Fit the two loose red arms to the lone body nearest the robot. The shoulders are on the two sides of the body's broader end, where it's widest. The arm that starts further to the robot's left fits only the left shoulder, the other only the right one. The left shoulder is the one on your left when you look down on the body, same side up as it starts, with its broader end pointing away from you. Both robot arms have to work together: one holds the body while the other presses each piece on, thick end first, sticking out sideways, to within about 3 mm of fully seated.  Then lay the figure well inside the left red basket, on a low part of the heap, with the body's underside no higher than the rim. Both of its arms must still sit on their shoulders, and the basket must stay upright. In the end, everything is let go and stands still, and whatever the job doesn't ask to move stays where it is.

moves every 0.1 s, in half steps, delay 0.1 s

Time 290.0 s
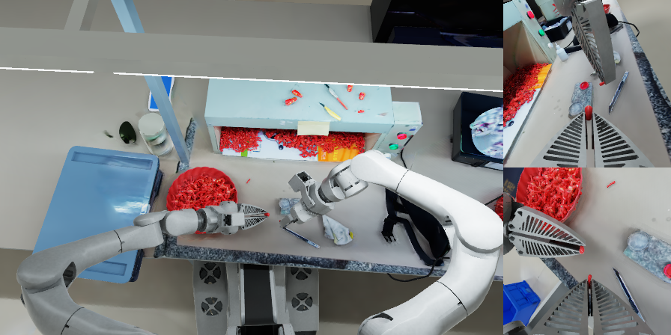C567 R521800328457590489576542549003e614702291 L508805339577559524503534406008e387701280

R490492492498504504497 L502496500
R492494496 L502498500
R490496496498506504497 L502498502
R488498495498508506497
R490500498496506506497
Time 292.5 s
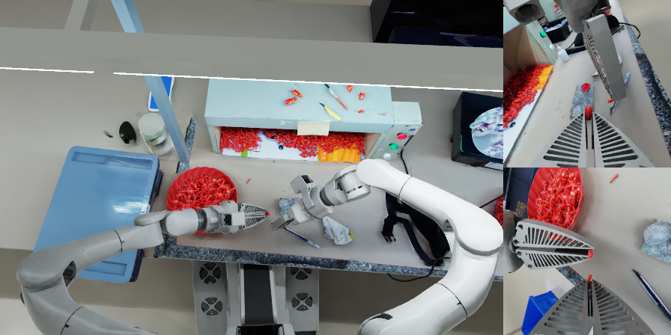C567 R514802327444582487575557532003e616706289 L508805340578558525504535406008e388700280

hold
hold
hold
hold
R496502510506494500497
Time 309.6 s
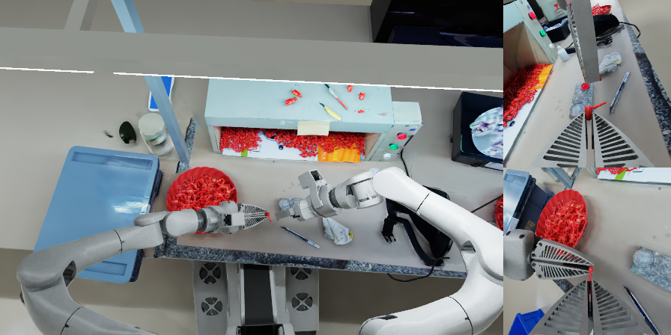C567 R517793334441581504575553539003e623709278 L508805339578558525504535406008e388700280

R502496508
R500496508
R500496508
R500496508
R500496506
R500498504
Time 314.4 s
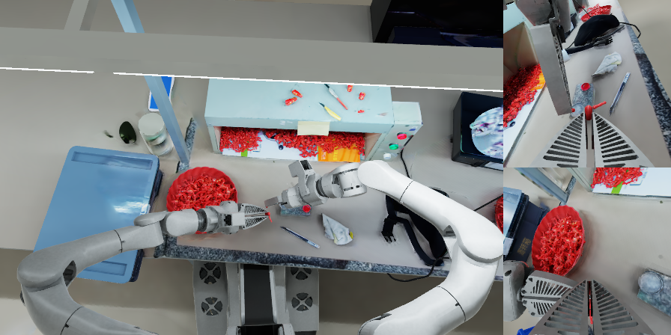C567 R509797346440579508577555534003e617711287 L508805340578558525504535406008e388700280

R505508488
R505508482
R505508484
R505510486
R507512486
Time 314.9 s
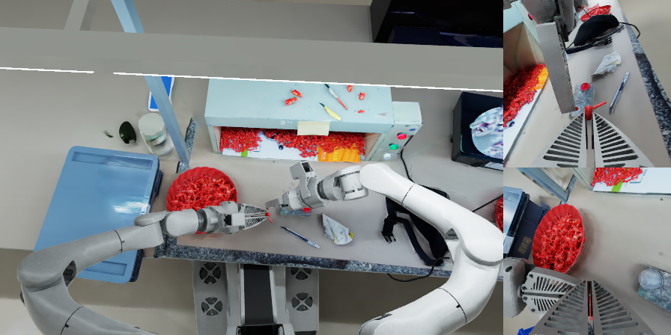C567 R509798345439579508576555534003e618712285 L508805339578558524504534406008e388700280

R507512486
R509512486
R509514482
R509514484
R511516488
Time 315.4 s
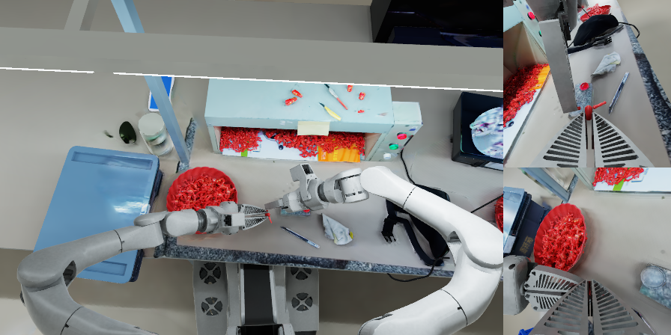C567 R509797343439578509576556534003e619712284 L508805339578558524504534406008e388700280

R510516490
R510514490
R510514490
R510514490
R510514490
R510514490
R510514490
R510514490
R510514490
R510514490
R510514490
R504504508494506500497
R497494526490514502497
R501502520494510500497
R508512508
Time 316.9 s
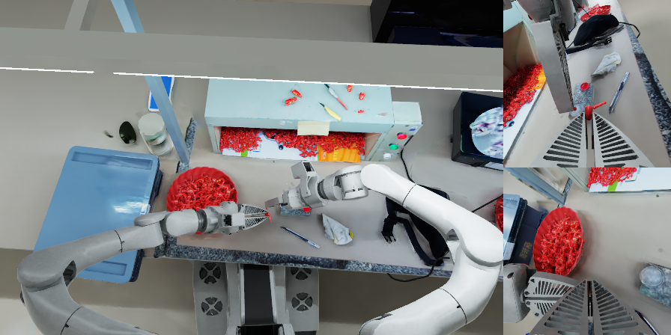C567 R509797346439579509577557527003e618712285 L508805339578558524504534406008e388700280

R510516498
R508514496
R507510488
R505510484
R503508484
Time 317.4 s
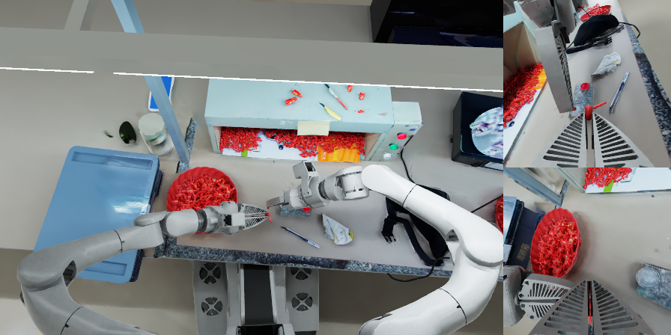C567 R510799346439579509578557527003e619712284 L508805339578558524504534406008e388700280

R505508488
R503508486
R503508486
R501506484
R501508480
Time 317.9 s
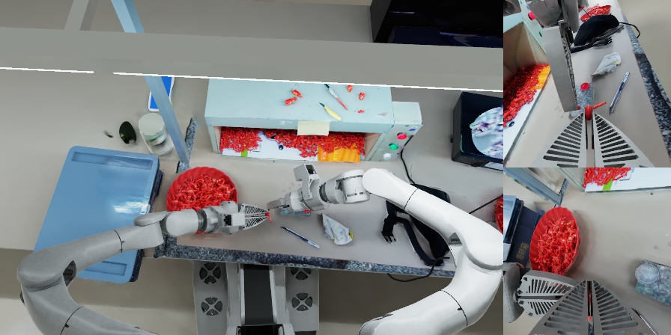C567 R511799344439579510578557527003e620713282 L508805339578558524504534406008e388700280

R501506482
R501504488
R498504492
R498504492
R500504492
R500504492
R500504492
R500502494
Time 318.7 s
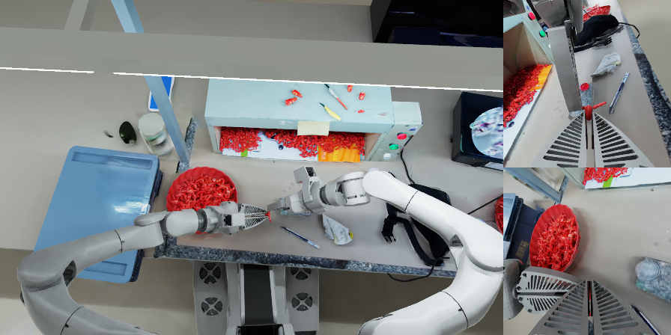C567 R511800343439579510578557527003e620713282 L508805339578558524504534406008e388700280

R500502494
R500502494
R500502496
R500502496
R500502496
R500502496
R500502496
R500502496
R500502496
R500502496
R500502496498500500514
R500502496498500500512
R500502494498500500510
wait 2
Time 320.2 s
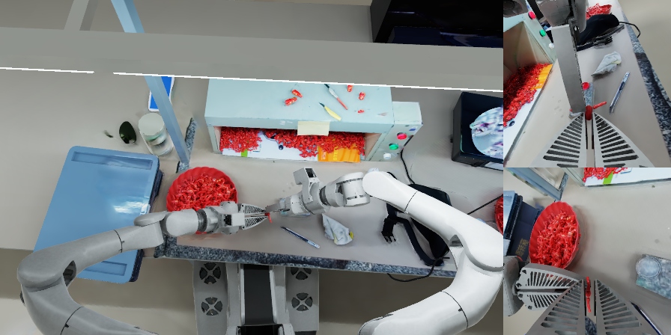C567 R511800342439579509578557527014e620713281 L508805339577558525504534406008e388700280

hold
R508490504
R514480505
R514480507
R516480509 L498498500498500502493
R520478509 L496496502496498506493
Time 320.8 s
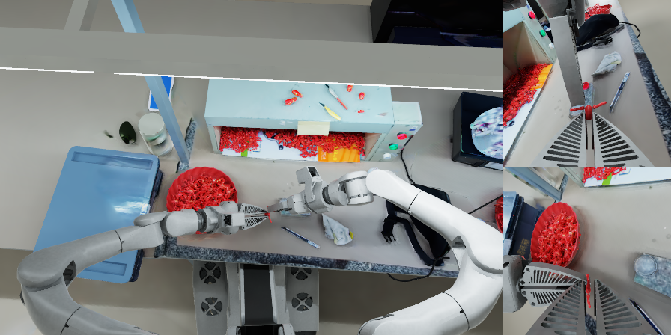C567 R513798341439579508578557526014e621712281 L508805339577558524504534406008e388700281

R522474511 L496496502494498508493
R522474511 L498496500494498510493
R518478509 L500496498496500508493
R520478509502500502511 L500496498494500508493
R522476509502500502511 L498498498492498510493
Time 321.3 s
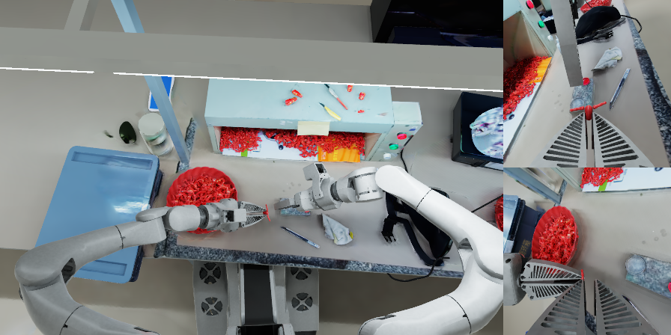C567 R518794342439579508578557526016e622710279 L507805340573564523504530405008e389696281

R528480511502500500507 L498496498493498512493
R527480513 L498496498493498512493
R525480513 L498496498494498510493
R524482511 L498496496494498510493
R518486509 L500498496496500508493
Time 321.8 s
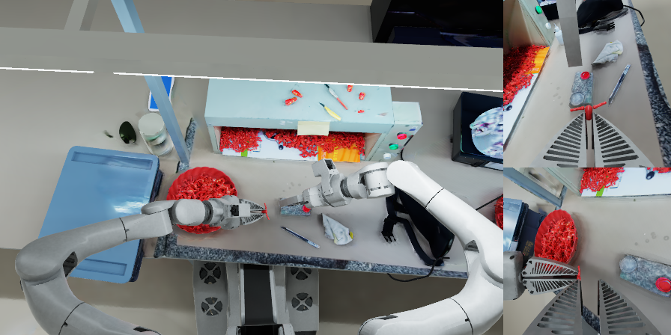C567 R523789344439578508577558526025e624709277 L505804341566572521504525403008e391692284

R516486509502500500505 L500498496496500508493
R518486509502500500505 L498498496492498510493
R518486511 L496496498491498512493
R516488509 L496498498493498512493
R514488509 L496500500496498510493
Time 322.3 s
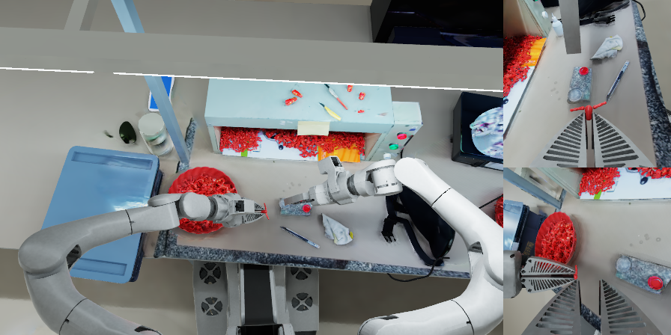C567 R527787344438578508577558526029e624708276 L505803341560578518504520402008e394688287

R514490509 L496500500496498508493
R514490509 L496498502496498508493
R510492506 L496498502498498506493
R506494506 L494498500495496512493e515492513
R504494506 L492498500491494516493
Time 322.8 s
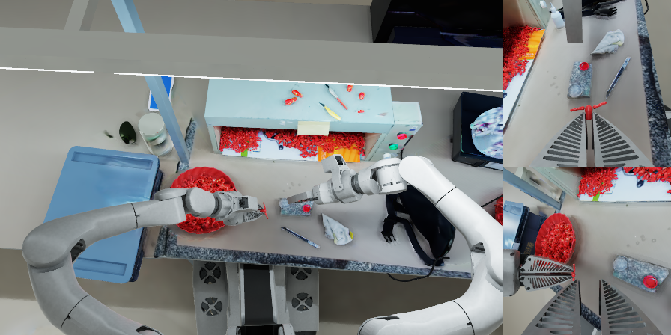C567 R529785345438578508577558526029e624708275 L504802342554582517505517402008e397684290

R504496506 L490502496489494520493
R502498504 L490502500491496518493
L492496504491496516493
L490496500491494518493
Re500488500 L490496502491494520493
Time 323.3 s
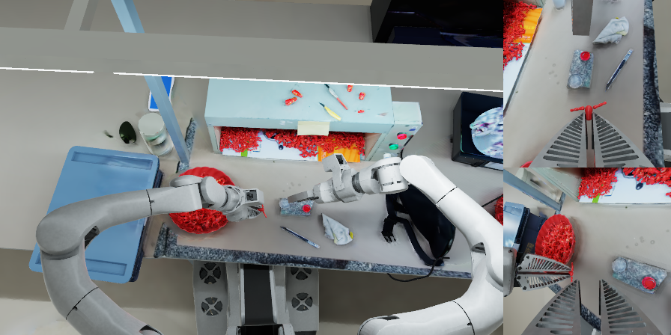C567 R530785346438578509577558527029e624708275 L502802342541590513509510401008e405680295

Re500488500 L492498502493496518493
R497490512 L492496502493496518493
L492496500491494518493
R500506496 L494496502493496514493
R500504496 L496500498498498508493
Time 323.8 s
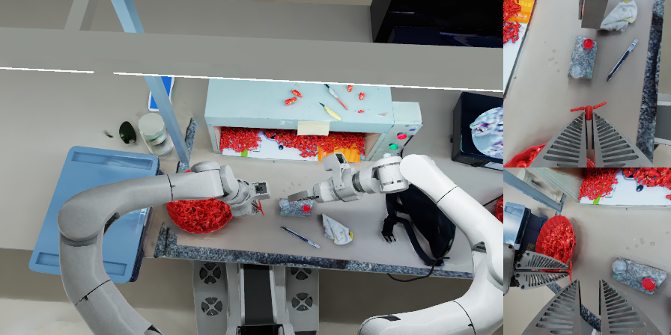C567 R530785346439578509577558527029e624707275 L500801343527596508513505401008e416675300

R500500500 L498500496
L498500496
L500500494
L500500496
hold
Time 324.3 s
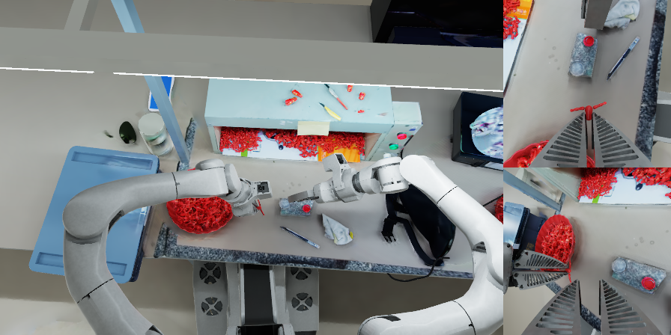C567 R530785346439578509577558527029e625706275 L500801342525596508514504401008e419674301

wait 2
L490504510e498500500
L464516536498496502493e498502500
L422528574498492504493e500502500
L379536596496490508493e500502500
L341532601495490514493e500502500
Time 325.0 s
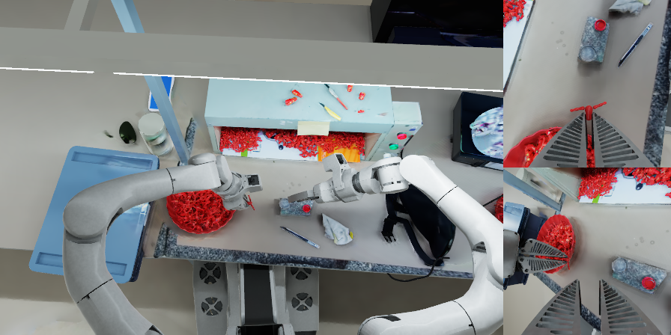C567 R530785346438578509577558527029e625706275 L488806350522597505516502401008e419675301

L314524589497492520493e500502500
L309512567495496522493e498502500
L334502544495496520493e498502500
L389496525497498514493e498500500
L453496512e498500500
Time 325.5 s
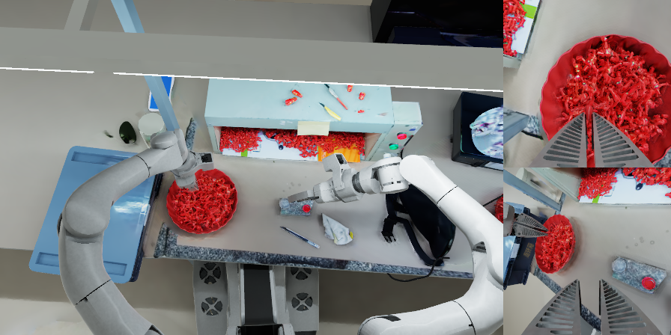C567 R530785346439578509577558527029e625706275 L443811366504600500521500402008e419676301

L488498507
L496500504
hold
hold
hold
hold
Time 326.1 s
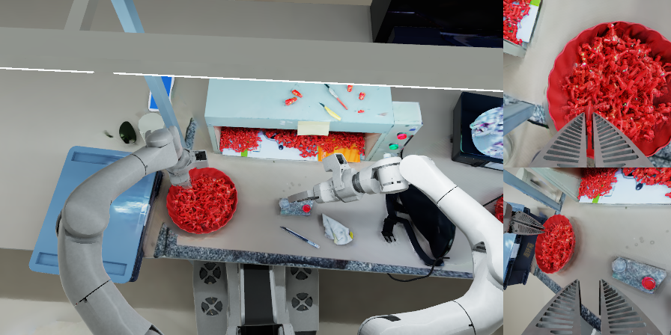C567 R530785346439578509577558527029e625706275 L442810367503600501521500402008e419675301

hold
hold
L498510500
L498518502
L498526504
L498528504
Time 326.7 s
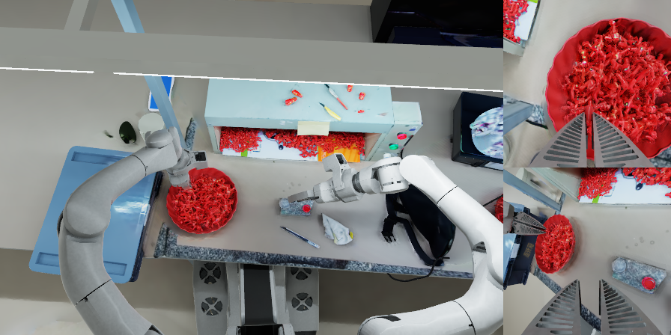C567 R530785346439578509577558527029e625706275 L441813367503600501521500402008e419677302

L498526502
L500520502
L502514502
L502510502
L500504502500500500514
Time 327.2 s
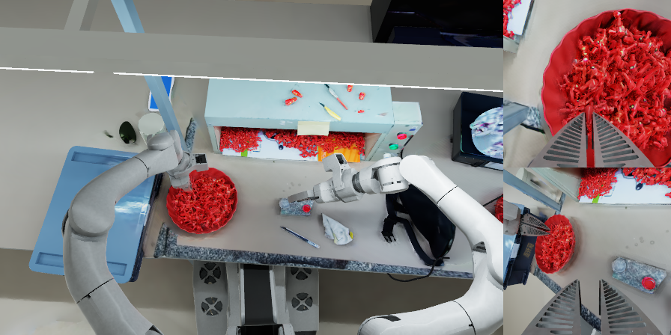C567 R530785346439578509577558527029e625706275 L441818368503600500521500402008e419680303

L500502502500500500511
L502500500500500500509
hold
hold
hold
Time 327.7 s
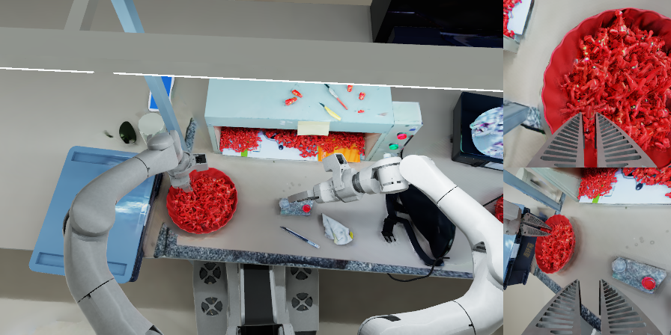C567 R530785346439578509577558527029e625706275 L441818368504600500522500402017e420680303

L500488500
L500476500
L500480500
L498480500500500500513
L498474498500500500513
L496468500500498500507
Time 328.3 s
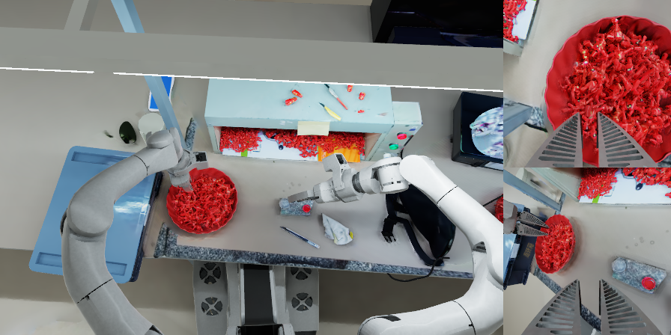C567 R530785346439578509577558527029e625706275 L441814368504600500521500402025e419678302

L496468500
L498474500
L498474500500500500516
L498472498500500500516
L498470498500500500509
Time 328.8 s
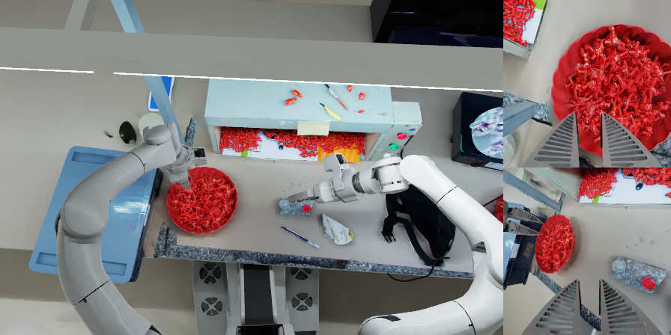C567 R530785346439578509577558527029e625706275 L441807368504600500521500402039e419674301

L496476498
L496486500
L496494500
hold
hold
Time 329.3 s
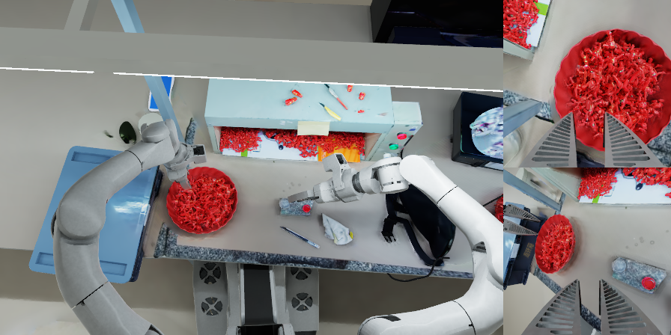C567 R530785346439578509577558527029e625706275 L441803368504600500521500402044e418672300

hold
hold
hold
hold
hold
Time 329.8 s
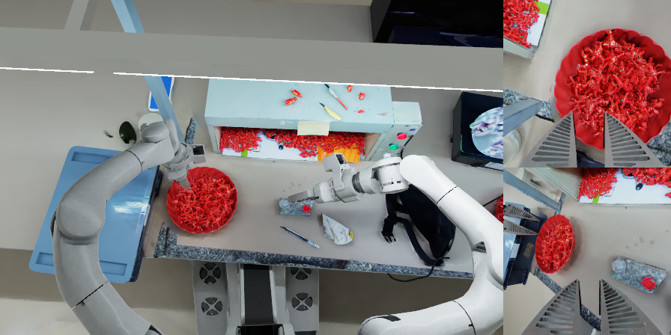C567 R530785346439578509577558527029e625706275 L441803368504600500521500402044e418671300

hold
hold
hold
hold
hold
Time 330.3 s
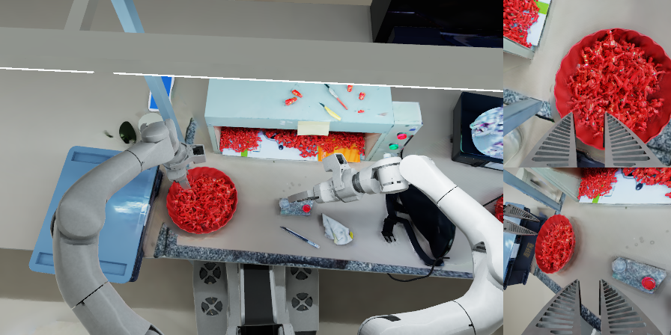C567 R530785346439578509577558527029e625706275 L441803368504600500521500402044e418671300

done
